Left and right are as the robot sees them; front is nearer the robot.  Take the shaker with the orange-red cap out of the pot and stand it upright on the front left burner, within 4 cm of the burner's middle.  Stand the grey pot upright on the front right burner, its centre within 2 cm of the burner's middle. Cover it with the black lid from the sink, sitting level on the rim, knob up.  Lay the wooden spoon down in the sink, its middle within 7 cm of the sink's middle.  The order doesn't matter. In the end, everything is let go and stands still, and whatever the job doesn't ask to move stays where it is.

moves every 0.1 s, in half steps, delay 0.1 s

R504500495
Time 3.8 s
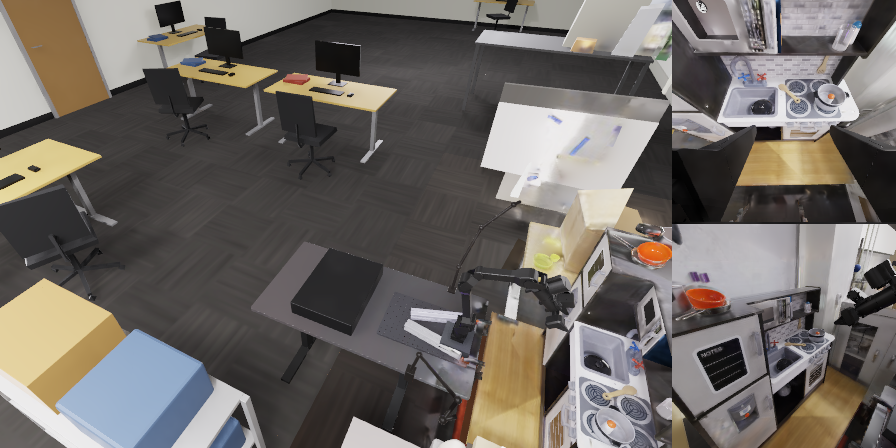C539 R730806468568565465454500411086

R517506479501504503500
R535510456501508503500
R553516433503510503500
R564528412502512505500
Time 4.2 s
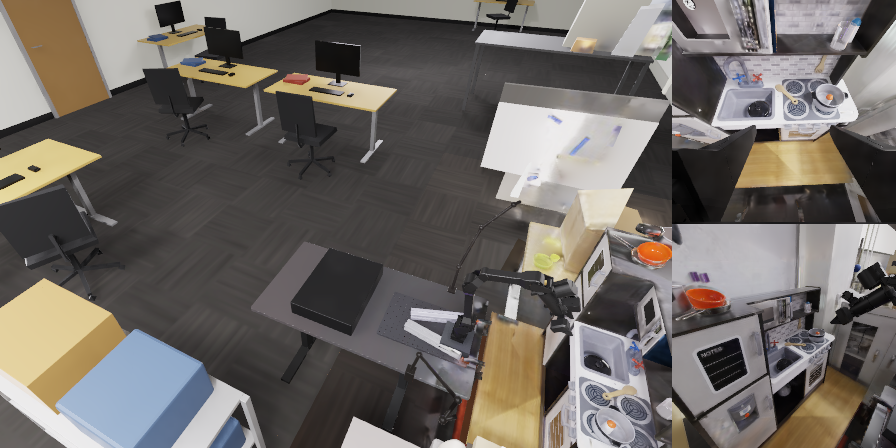C539 R734808462565566463451500413086

R569538396505514504500
R570554382505516504500
R567570370504516506500
R560584365504516506500
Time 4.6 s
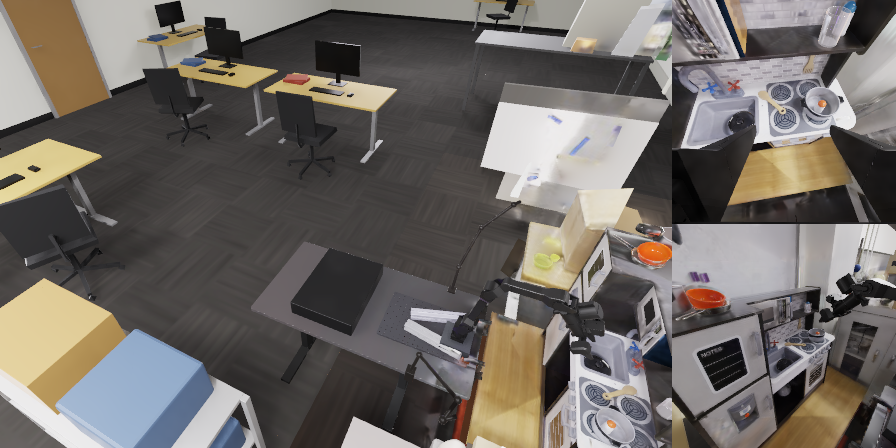C539 R748818440558570459442500418086

R550596363506518507500
R537602368507518505500
R525604381505516504500
R515598396505512504500
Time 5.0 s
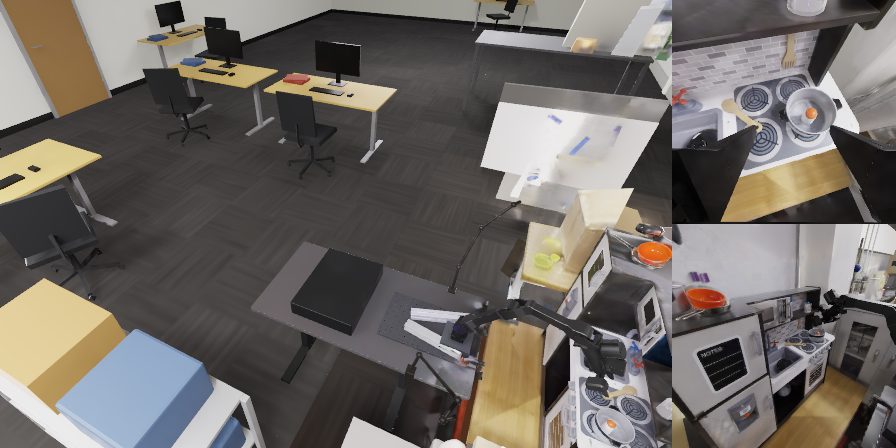C539 R757838414550574455433500426086

R507584414503510503500
R501564435501508503500
R498538462
R500514485
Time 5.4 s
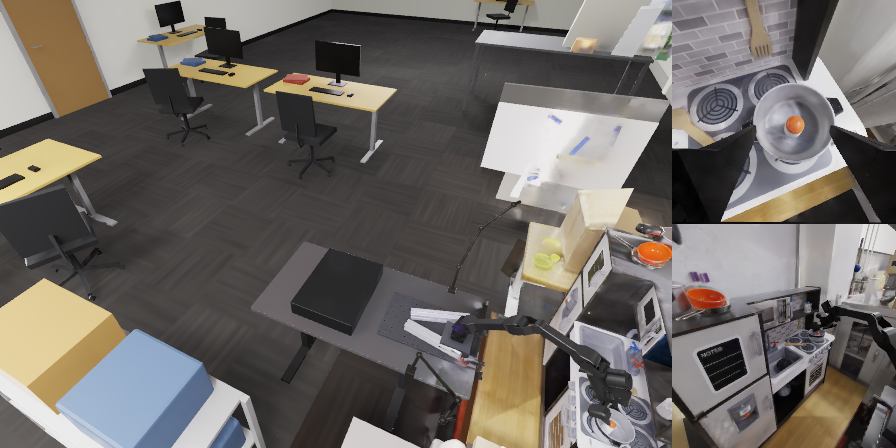C539 R758855398545577454428501431086

R499502497
hold
hold
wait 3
R502508494500492500468
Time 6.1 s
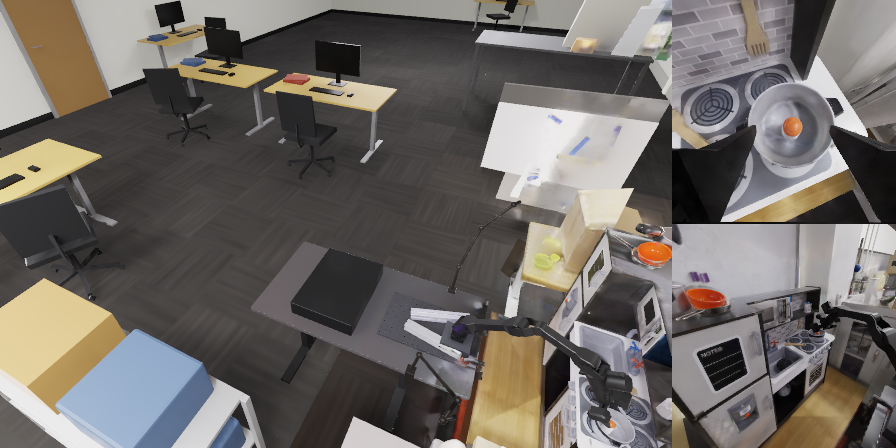C539 R758856397545576454428500431086

R505514493498484499468
R508516492498482499483
R507514494498482499500
R503506497498488499500
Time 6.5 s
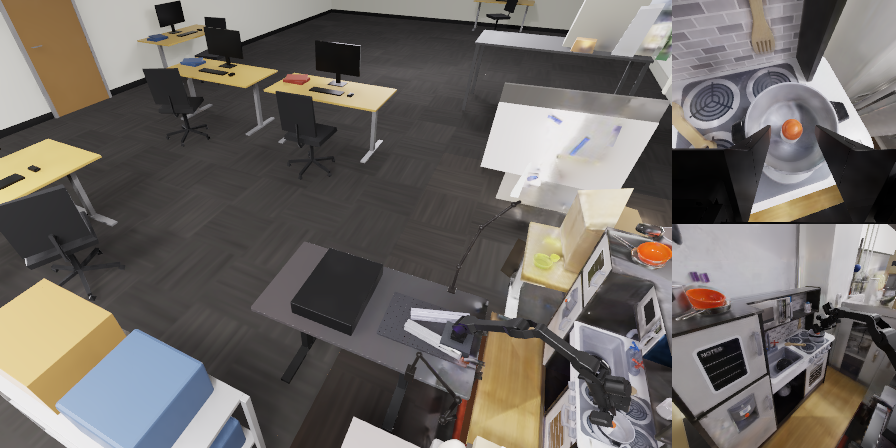C539 R759858396550576458435500424054

R503506497499492497489
R504506495499492497493
R503506497500494500500
R503510497499498502505
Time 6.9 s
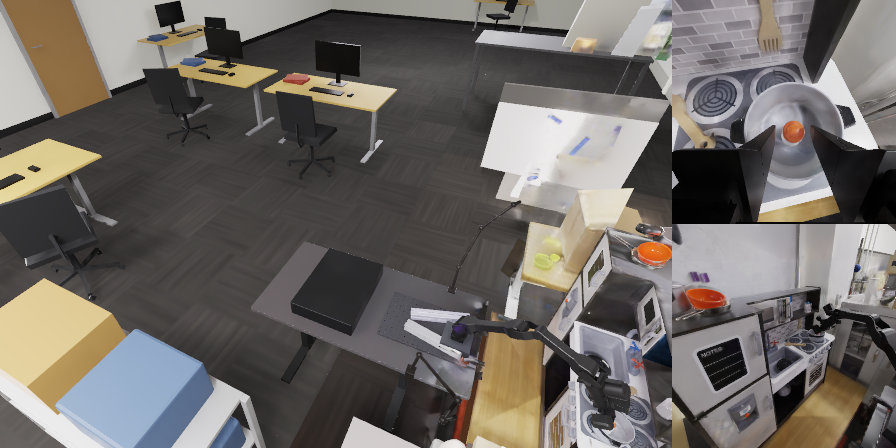C539 R759860396554575461441501419047

R502508496
R503508499
R503510499
R503508499
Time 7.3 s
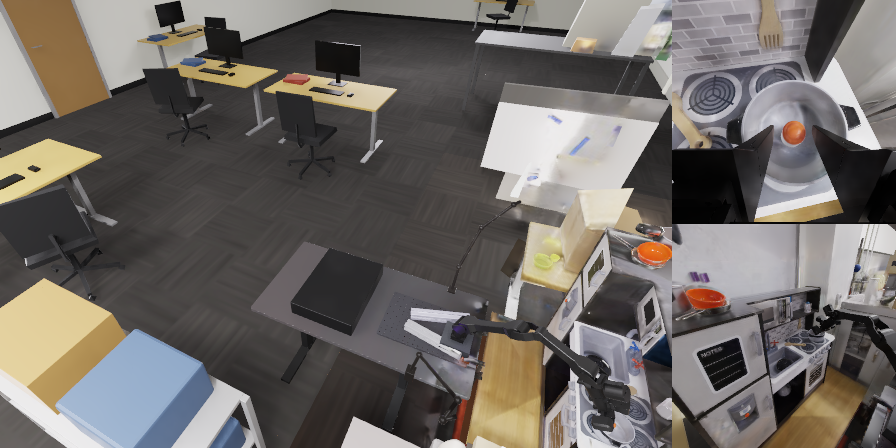C539 R760861396553575461441500419044

R503506497
R502508496502500501500
R503508497
R502508496
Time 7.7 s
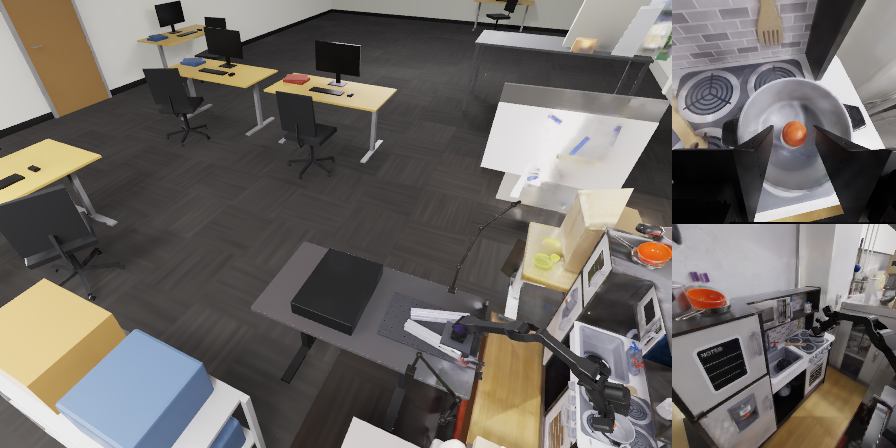C539 R760863395553576462441500419044

R502508496
R503508499
R503506499
R502504501502500501460
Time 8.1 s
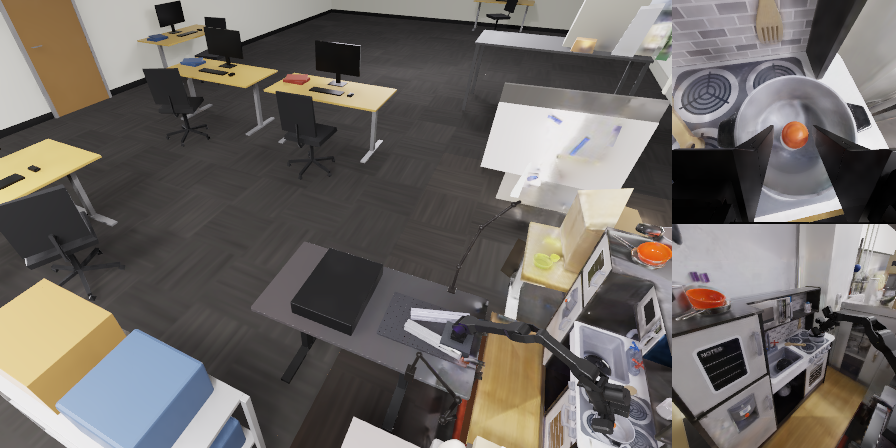C539 R761865395553576462441500419044

R502500501502500501460
R502498501500500500471
R500500500500500500475
R500500500500500500475
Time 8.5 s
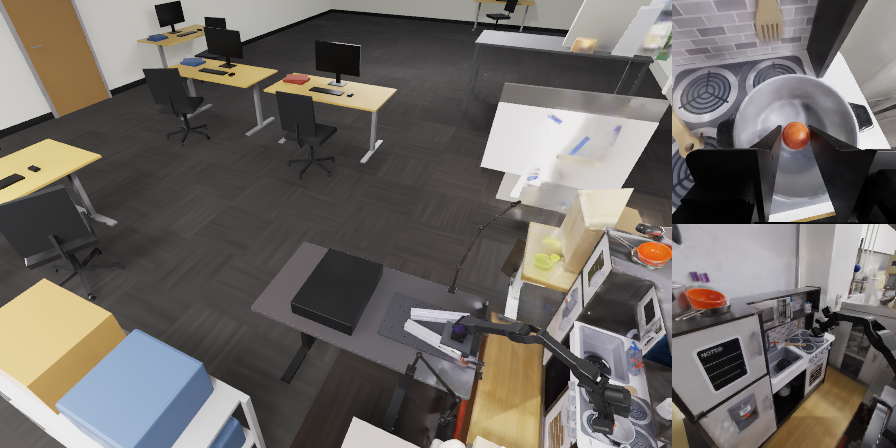C539 R761865395552576462441501419026

R500502500500500500475
hold
hold
hold
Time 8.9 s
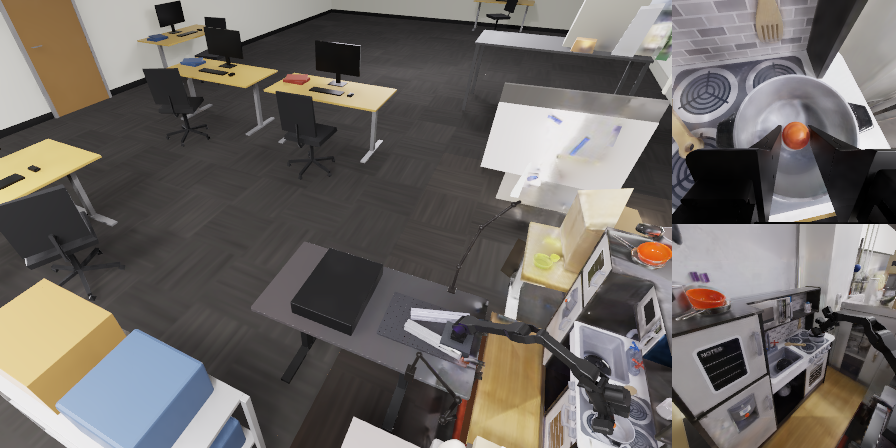C539 R761865395553576462441501419026

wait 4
R499486502
R501476503497500497490
R503468503496500494490
R502470505495500496490
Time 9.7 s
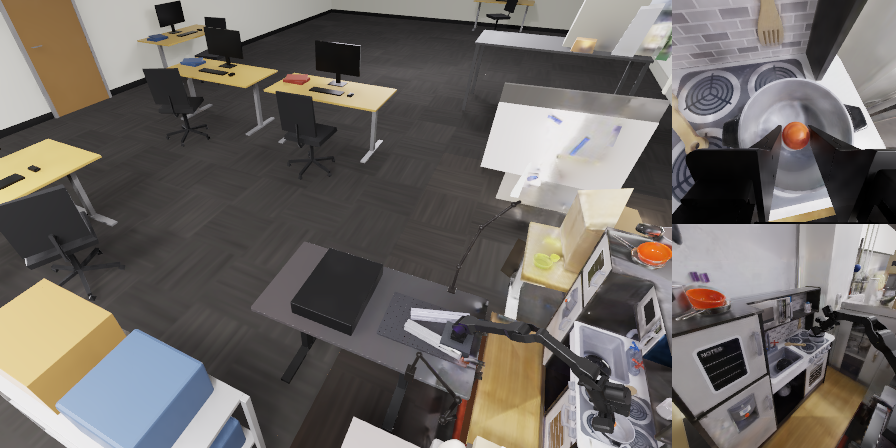C539 R761861395554575461441500419026

R499474502
R500476506497500497490
R503472510
R501472509497500497490
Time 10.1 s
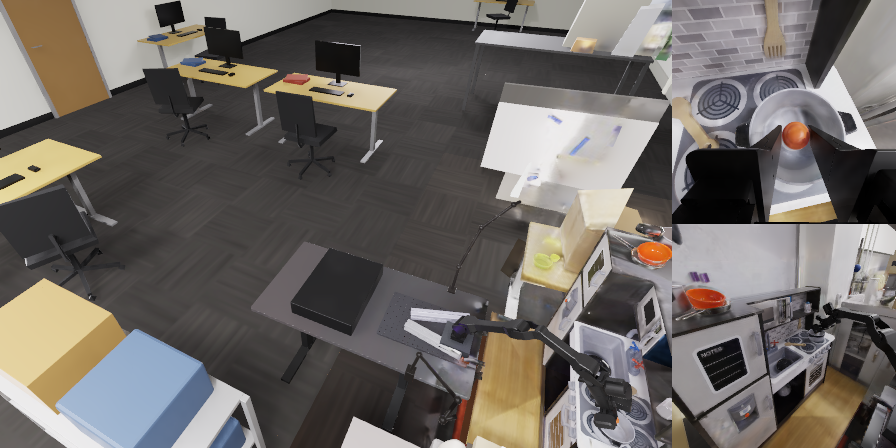C539 R761857396555573460441500419026

R503468510
R502472512499500497490
R501472509497502497490
R500470511
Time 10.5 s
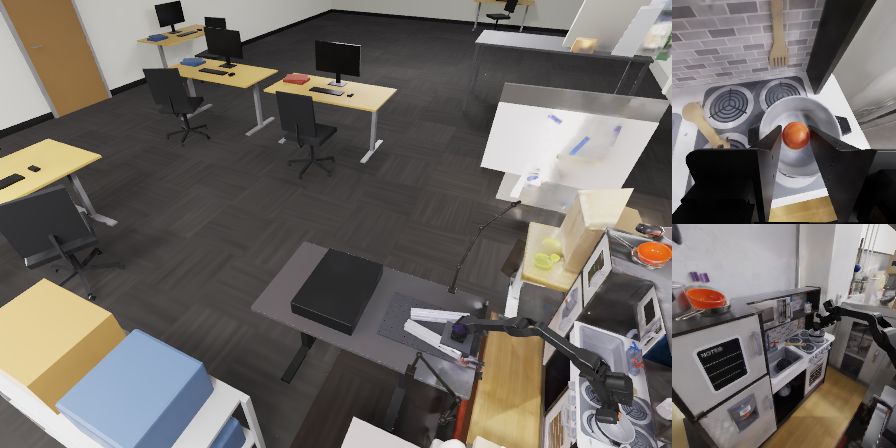C539 R762851399557571459441501419026

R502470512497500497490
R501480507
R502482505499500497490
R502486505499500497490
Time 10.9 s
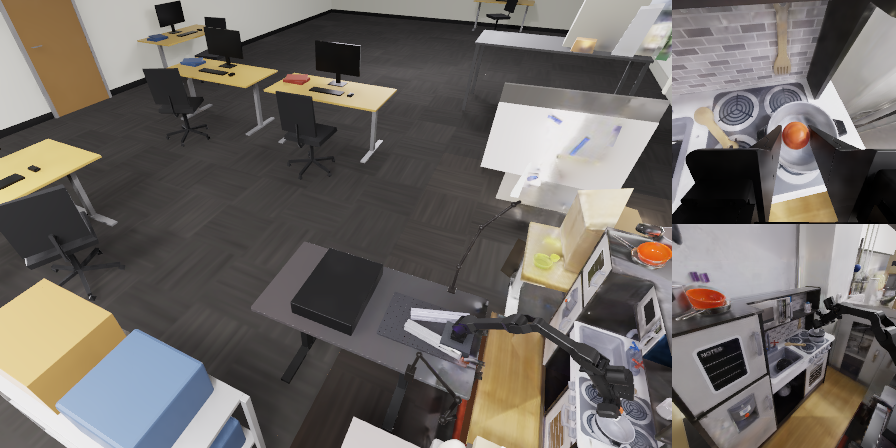C539 R762846400558570458441500419026

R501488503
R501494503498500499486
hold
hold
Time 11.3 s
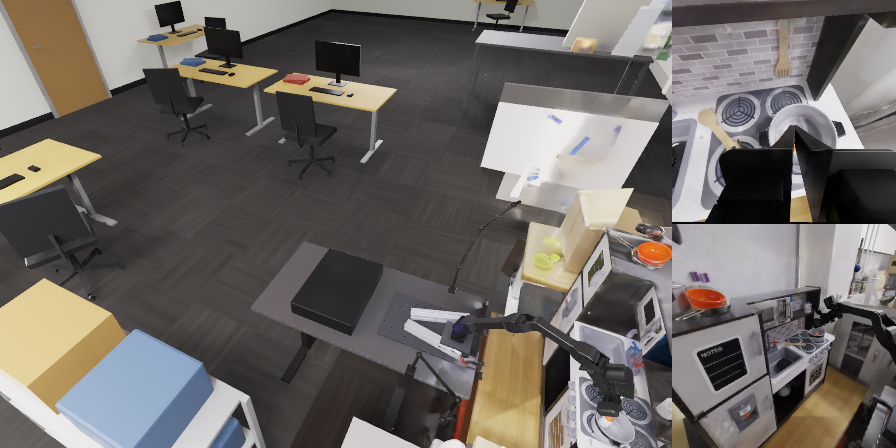C539 R762845401558569458441500419000

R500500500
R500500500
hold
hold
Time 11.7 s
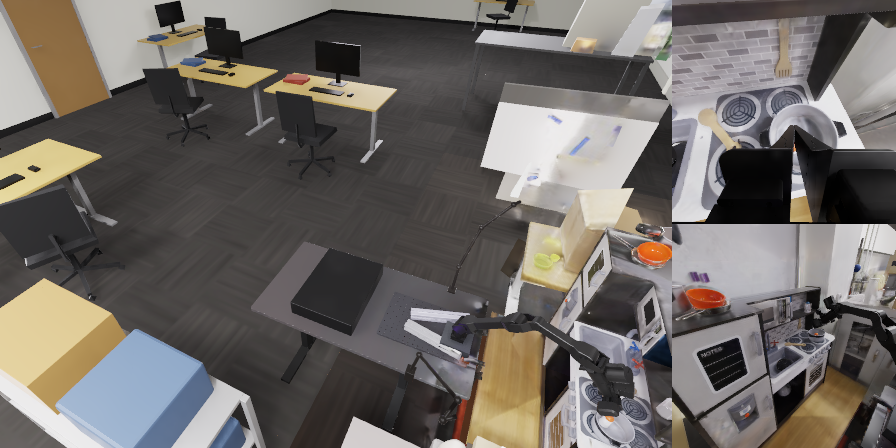C539 R762845401558569457441500419000

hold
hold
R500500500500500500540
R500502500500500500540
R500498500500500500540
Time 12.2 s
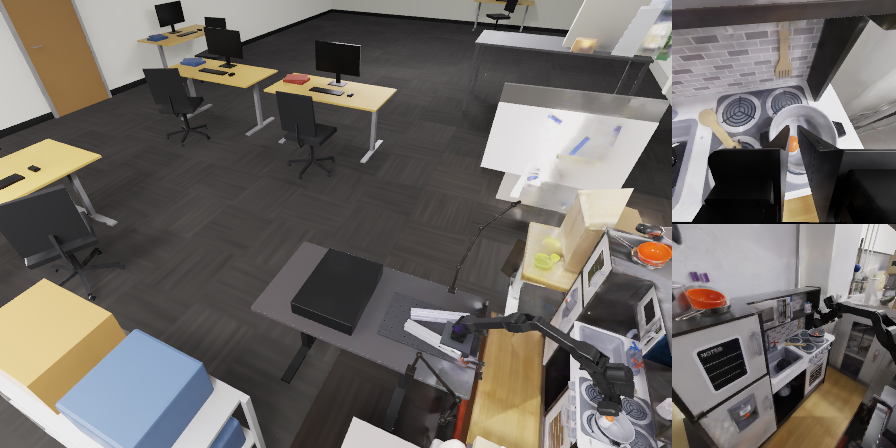C539 R762845401558569457441500419019

R498500499500500500526
R500496500500500500508
R498502499500500500505
hold
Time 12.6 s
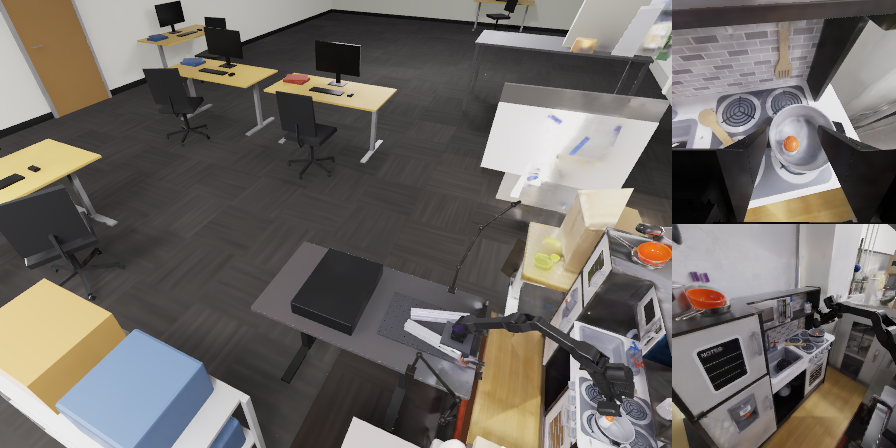C539 R762845401558569457441500419057

hold
hold
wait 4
R499506502505512498500
R497512503510522497500
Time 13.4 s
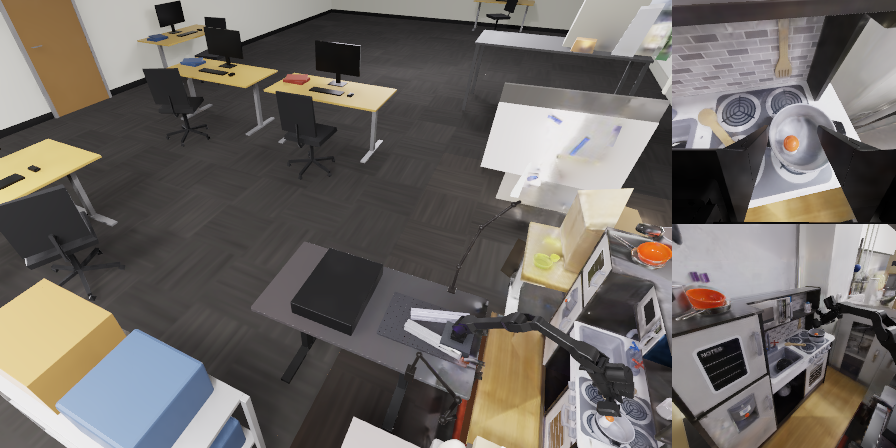C539 R762845401558569457440501420056

R498514504510524497500
R497514501509522499493
R498512504509518499493
R499510502507518499500
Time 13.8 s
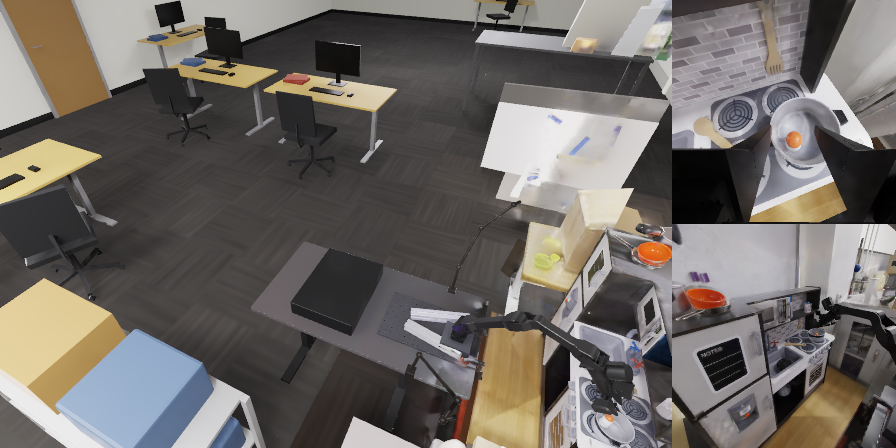C539 R762847402551572452427506432046

R499510502507516499500
R499508502505510498500
R497504501503510499500
R497508501504512500500
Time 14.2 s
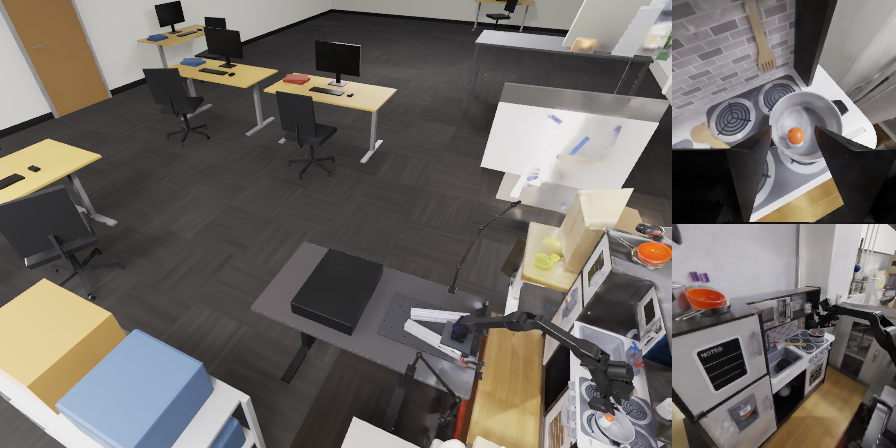C539 R761849402547573451422509438050

R499508502505514498500
R499508502505514498500
R498510504507512499500
R499506502504510500500
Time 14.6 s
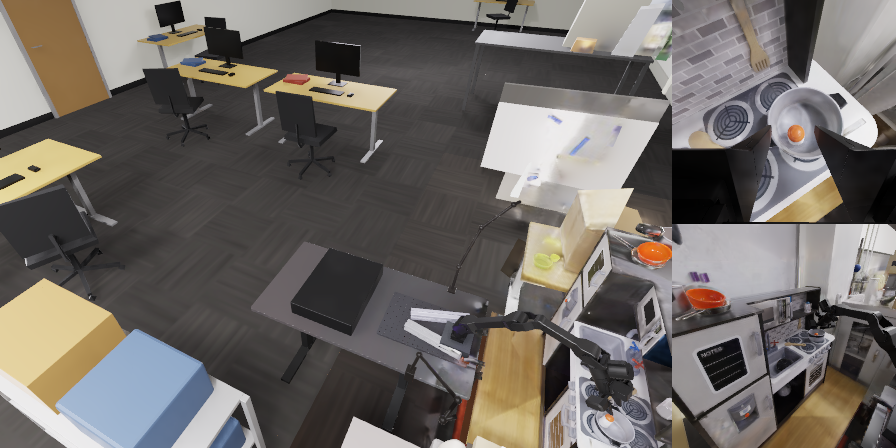C539 R761851402543574448416511447050

R499506502504510500493
R499506502504512500493
R498508504505514498500
R497508501505514498500
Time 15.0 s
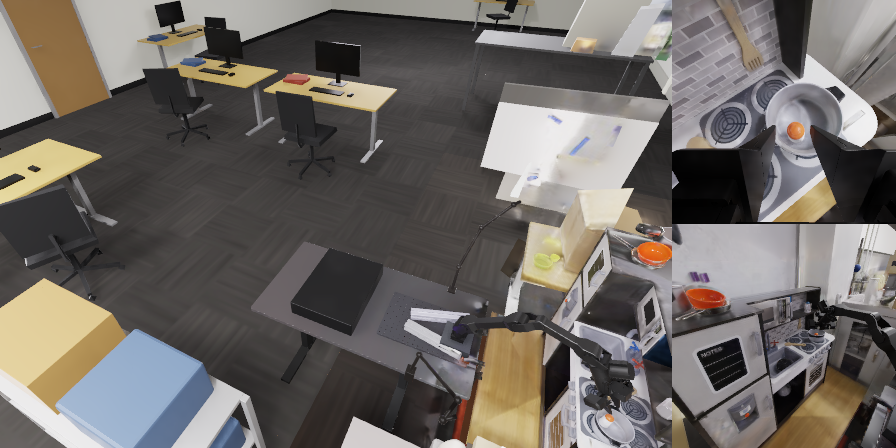C539 R761852403539576447412513454043

R500508500504510500500
hold
hold
hold
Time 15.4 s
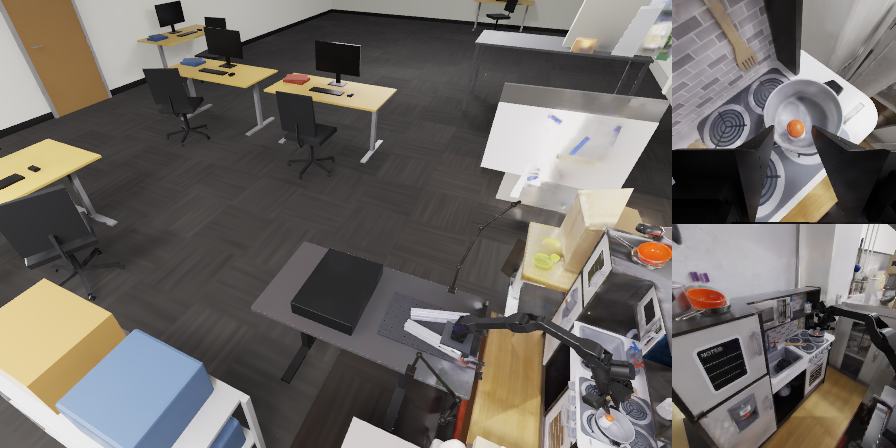C539 R761852403537577447410514458043

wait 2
R501508498
R502516494
R504520495
R502518494
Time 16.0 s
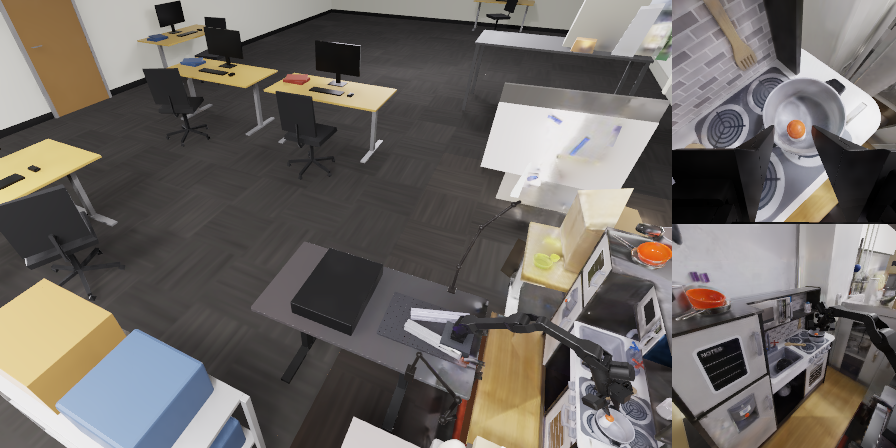C539 R761855402537576447410514459043

R502518494
R503516497502500501500
R503514497
R503510497
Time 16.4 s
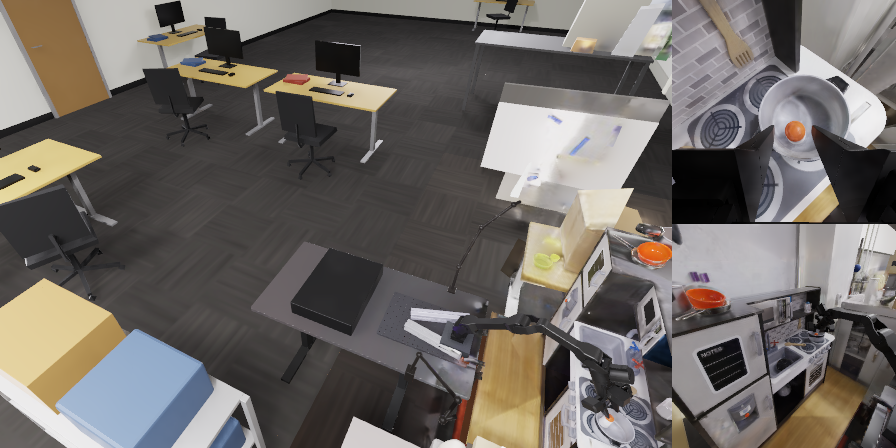C539 R761858401536577447410514459043

R502510496
R503510499
R501512498502502501500
R503510499
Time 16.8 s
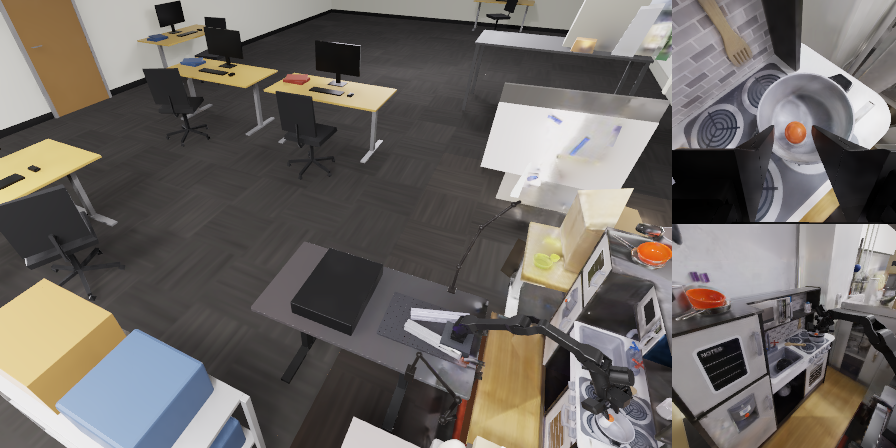C539 R762859401536577447410514459043

R502508496
R502508496
R501512498
R501510498
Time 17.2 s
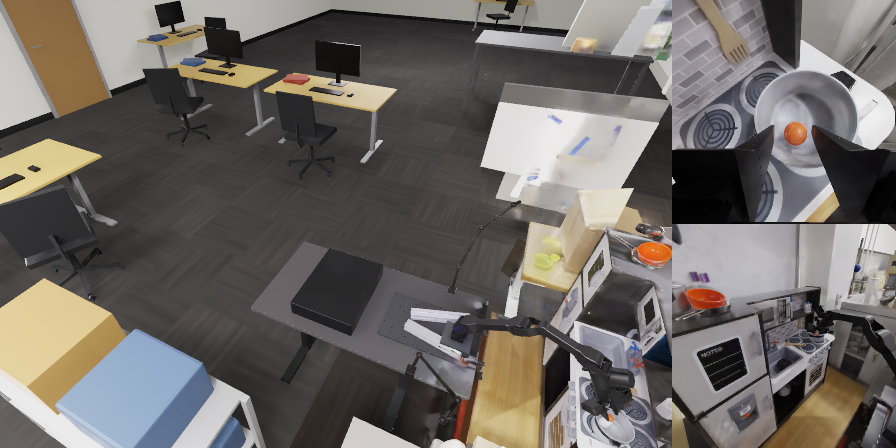C539 R762861400536577447410514460043

R503510499
R501510498
R503510499
R501508498
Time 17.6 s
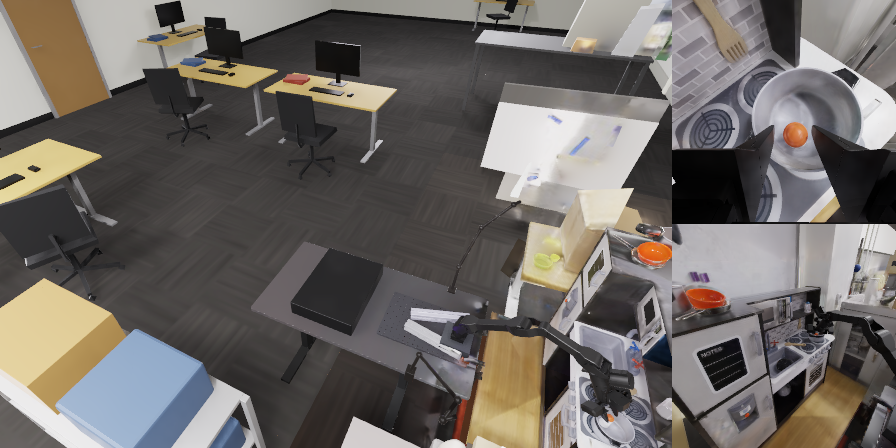C539 R762862400536577447410514460043

R501504498502500501460
R500502500502500501460
R499502502500500500473
R499504502500500500475
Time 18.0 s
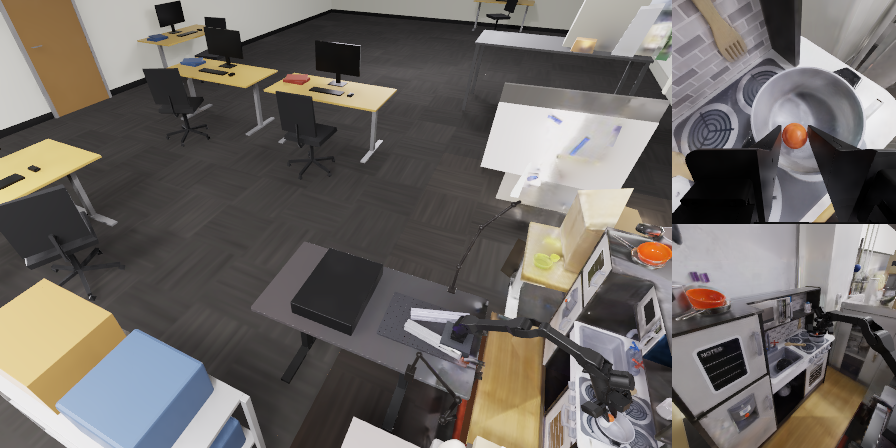C539 R762863399535578448410514460026

R502502501500500500475
R502502501501500503475
hold
hold
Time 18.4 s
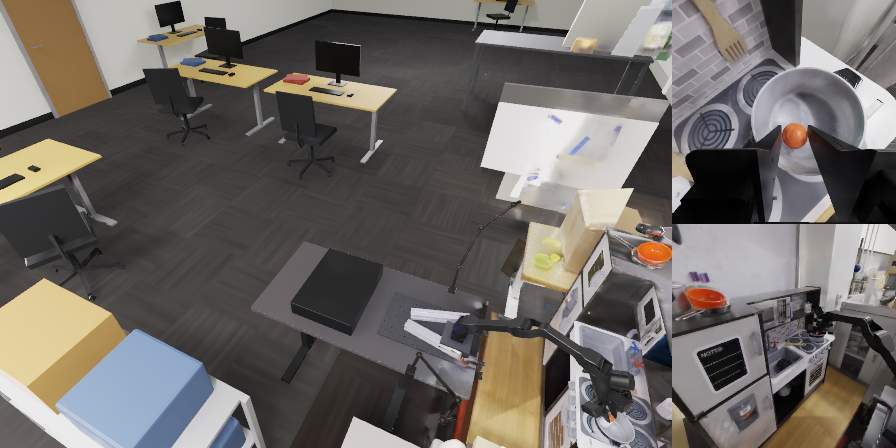C539 R762863399535578448409514460026

hold
hold
hold
R498488499499500497490
R498476499495500496490
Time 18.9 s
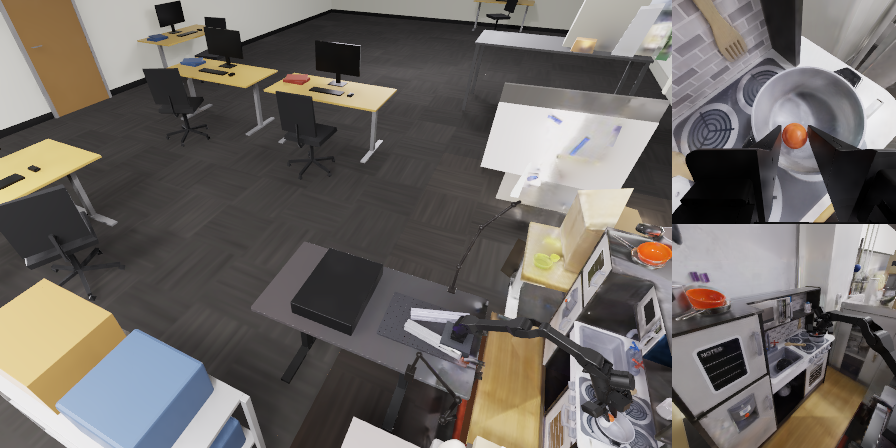C539 R762863399535578448409514460026

R500468500493500495490
R500464500493500495490
R501466503493500497490
R500468500494500498490
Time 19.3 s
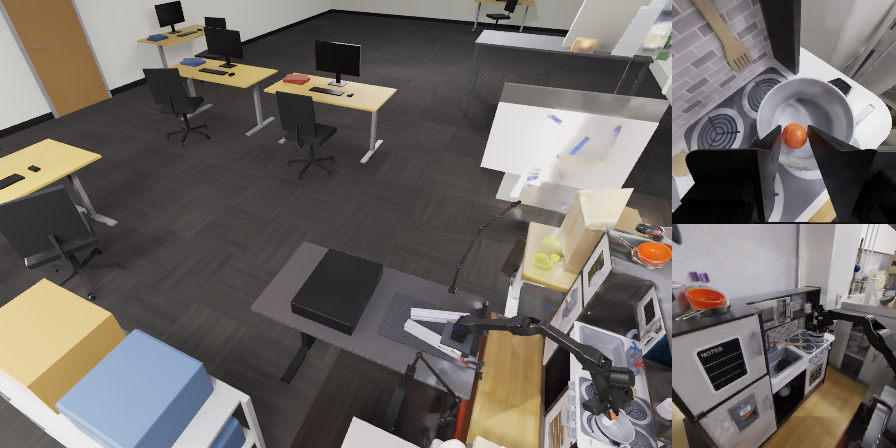C539 R762858399537575445410515460026

R502466501495500496490
R502462501493500495490
R500476500
R500478500494500498490
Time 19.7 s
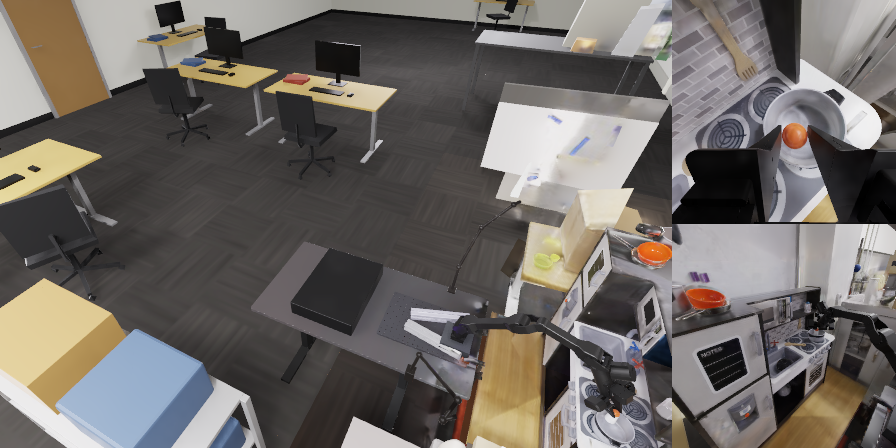C539 R762851399538572442410515459026

R502470501493500495490
R500466500493500495490
R500464500493498495490
R499466502493498495490
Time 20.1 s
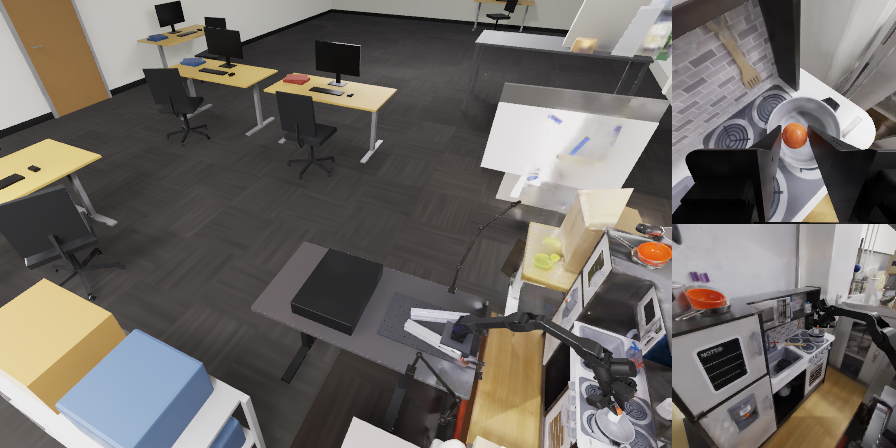C539 R762846399540569440410516459026

R501476503
R501492503
R500496500
hold
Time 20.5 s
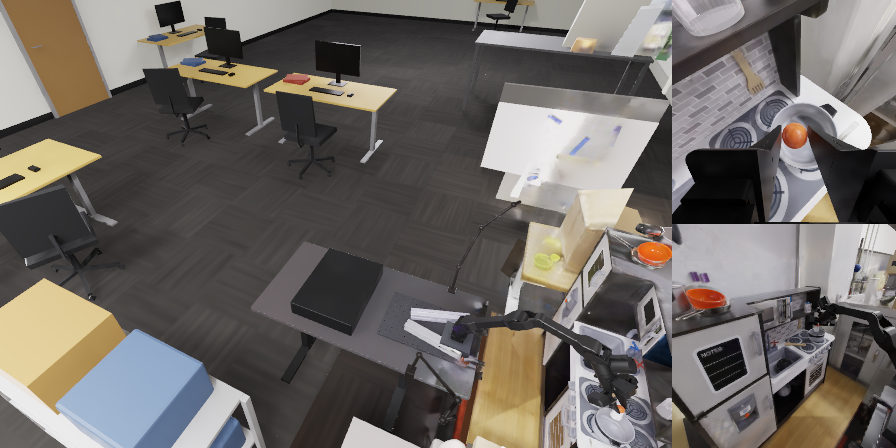C539 R762843399541567439411517458026

R500494500
R502496501
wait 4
R502502512501496503490
R510514545506484507490
